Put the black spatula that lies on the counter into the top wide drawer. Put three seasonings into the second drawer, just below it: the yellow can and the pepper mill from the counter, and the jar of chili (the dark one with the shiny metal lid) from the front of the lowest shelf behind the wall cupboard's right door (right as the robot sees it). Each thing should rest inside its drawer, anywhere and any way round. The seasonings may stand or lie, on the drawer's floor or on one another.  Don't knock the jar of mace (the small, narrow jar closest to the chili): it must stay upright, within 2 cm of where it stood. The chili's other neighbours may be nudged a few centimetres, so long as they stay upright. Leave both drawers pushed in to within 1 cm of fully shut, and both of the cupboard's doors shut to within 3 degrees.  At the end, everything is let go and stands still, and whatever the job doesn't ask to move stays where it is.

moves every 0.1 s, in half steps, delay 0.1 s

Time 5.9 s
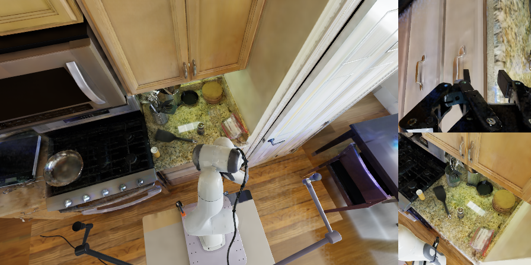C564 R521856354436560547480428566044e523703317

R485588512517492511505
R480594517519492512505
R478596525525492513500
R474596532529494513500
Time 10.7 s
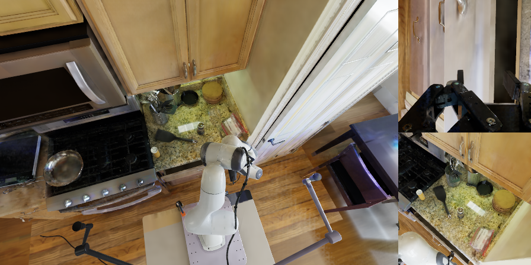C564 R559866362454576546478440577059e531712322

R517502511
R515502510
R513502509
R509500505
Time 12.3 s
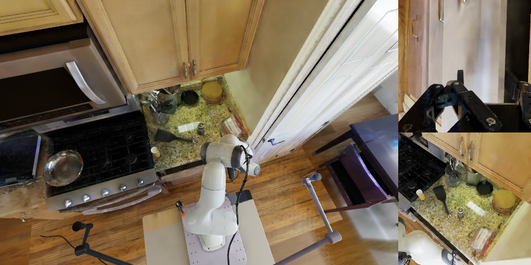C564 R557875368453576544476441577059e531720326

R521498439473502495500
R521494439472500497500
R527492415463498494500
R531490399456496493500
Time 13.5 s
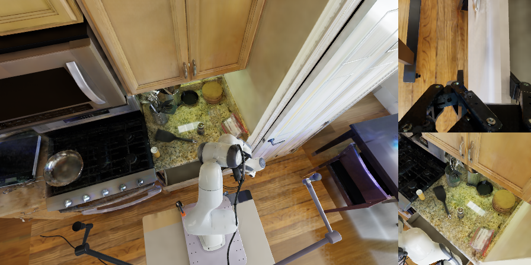C564 R565873343455589504473482595059e527718326

R507492436476498499500
R506492442478498500500
R505494444479496501500
R504494446481496501500
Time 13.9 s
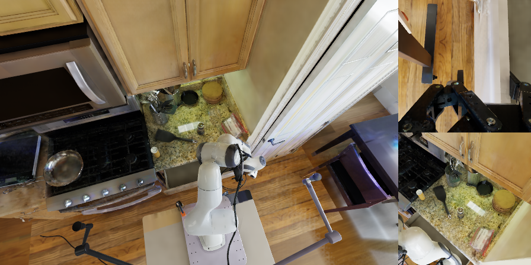C564 R567872337456590494473493596059e526718326

R503494447481498501500
R502494449483498502500
R500494448483498502500
R499494450483498502500
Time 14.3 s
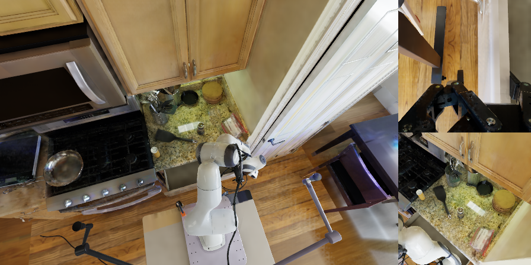C564 R568872333457590489472499596059e525718326

R499494454485498503500
R496496460489498503500
R495496466491498504500
R493498469493498505500
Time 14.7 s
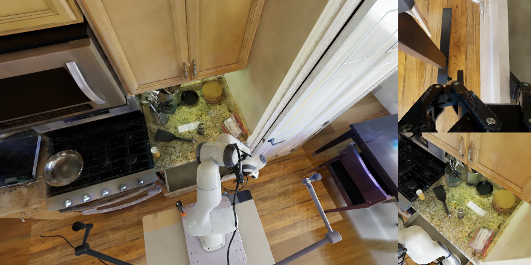C564 R569872331458589485472503596059e525719327

R493498469494498503500
R492498471494498503500
R492498473494498503500
R491498477494498503500
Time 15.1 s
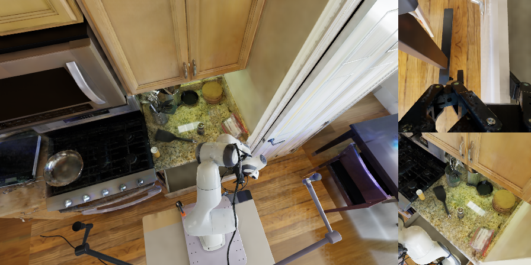C564 R569872329458589484472504596059e524719327

R490498485
R489498492
R491500500
R493500505
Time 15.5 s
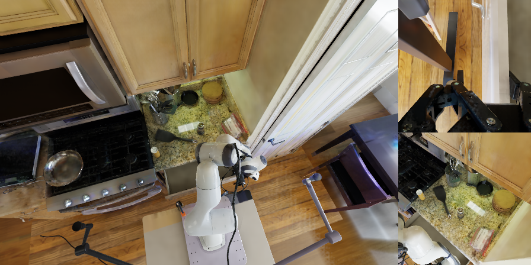C564 R569871326457588481471506595059e524720327

R495500506
R498500508
R498500508
R500500509
R500500509
R500500509
R500500509
R500500509
R495466518
R491432525
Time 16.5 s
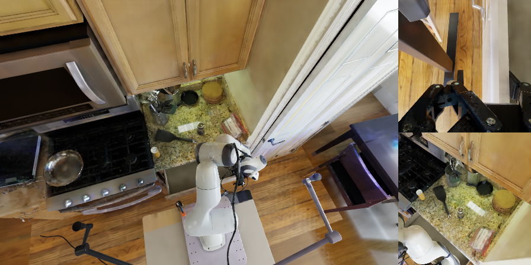C564 R568871326457588481471507595059e523719327

R479388536
R469350542
R450332548507502499500
R455370535507504499500
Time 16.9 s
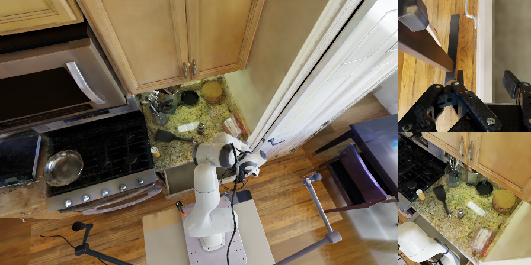C564 R567860331458588479470509595059e520712323

R442372533509504500500
R424388537507506495500
R406392550509506487500
R398410557511508483500
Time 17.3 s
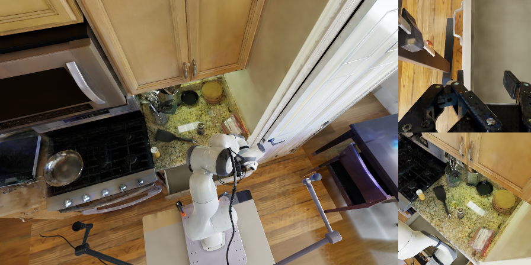C564 R559843337460589481472508596059e513697311

R398428557512506481500
R407444548512508481500
R439460531510506485500
R446462530512508486500
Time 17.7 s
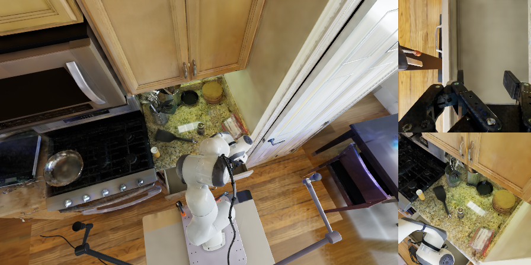C564 R544834346468593484475508596059e507687298

R446460535512508486500
R437456542511508483500
R445462537511506488500
R439462538511506488500
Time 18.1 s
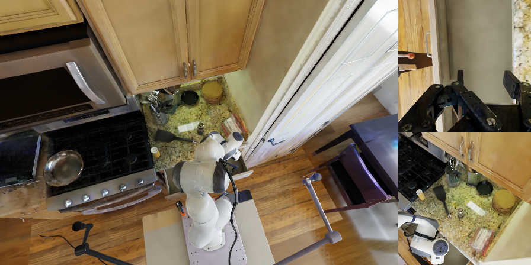C564 R535830352476596488478507597059e505682290

R439462538511506488500
R436460545510506485500
R447464537510506489500
R443468540510506489500
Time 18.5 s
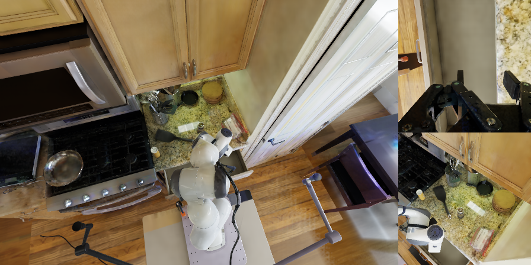C564 R524825358484598491481506598059e504680284

R443468545511508488500
R436466552509508487500
R448470547510506489500
R444474554510508489500
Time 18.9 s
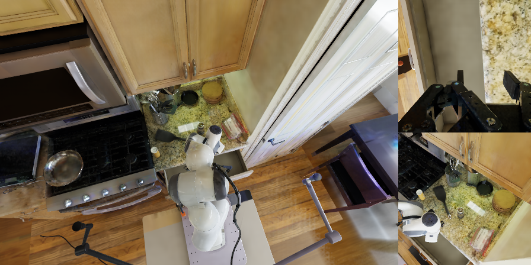C564 R515822362490599494485505599059e503679281

R446478560508508489500
R440482568506510488500
R455488560506508488500
R451498563504508488494
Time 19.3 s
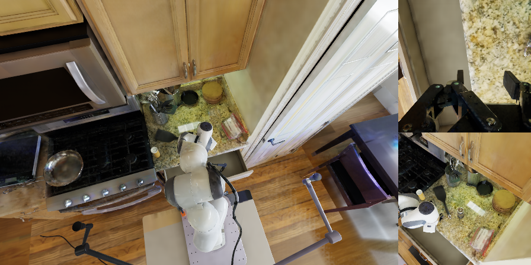C564 R505819369493600498489502599059e499679280

R449504563502510488494
R440506572501512489494
R449508563502512492500
R447516567500512496495
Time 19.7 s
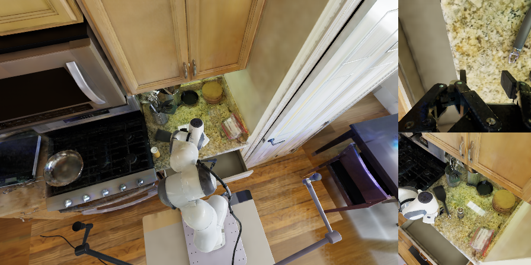C564 R497819376498600499494500600053e491683283

R445522571499514497495
R438524576499516497500
R450522569500514500500
R448526570500514500495
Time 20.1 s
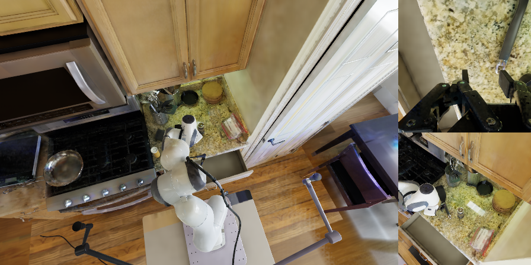C564 R488821383501600500500500600048e483688287

R444530572499514502495
R439530578499516502500
R446526569499514502500
R450526566499512502495
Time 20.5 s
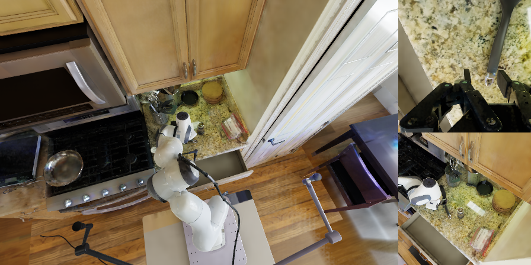C564 R481825391502600500507500600043e477695291

R456524558498510504495
R460520556500510504495
R465516549500508504500
R468512544500508504500
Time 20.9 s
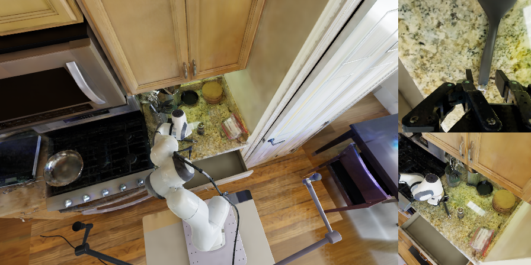C564 R475828397503600500512500599038e473701295

R471510539499506506500
R473508533499506506500
R474508532499504506500
R475508530499504506500
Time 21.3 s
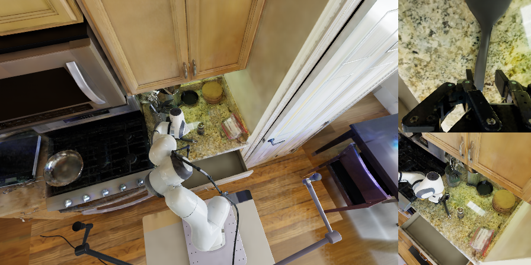C564 R472829400503600500514500599037e471704297

R475508530499504506500
R479506527499504506500
R483504523499502506500
R485502519499502506500
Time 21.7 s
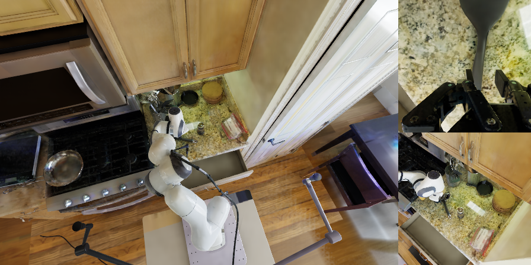C564 R470830402503600500516500599037e470706299

R487500516501502507500
R487500516501502507500
R488500514501502507500
R491500513
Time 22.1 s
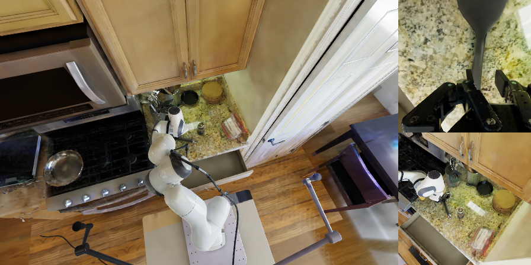C564 R469830403502600500517500599037e470707299

R495500509
R497500505
hold
hold
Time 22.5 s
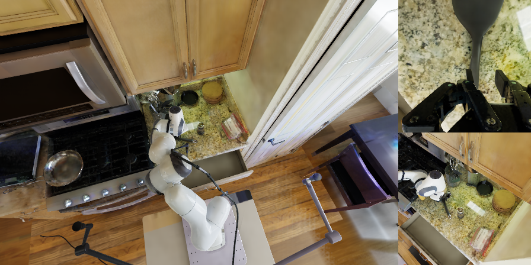C564 R469830405501600500518500598037e471708300

hold
hold
hold
hold
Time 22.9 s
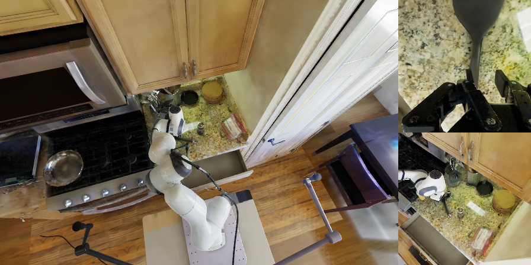C564 R468830405500600500517500599037e470708300

R502520496
R503540495
R505558494
R509570496501502498500
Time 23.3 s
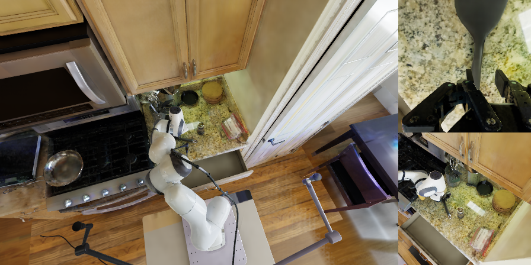C564 R468834403499600498517502599037e470709301

R508578502
R505584507
R502570513
R503556515505500498500
